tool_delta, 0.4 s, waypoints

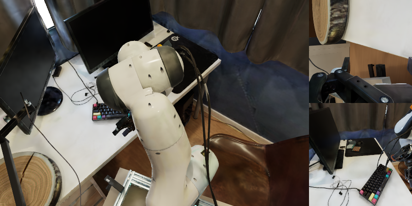R -184 944 501, -69 51 -52, 35 85 39, 88. Camera 1044, -1 81 59, 100 1 0

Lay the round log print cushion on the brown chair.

R553437667504503511500
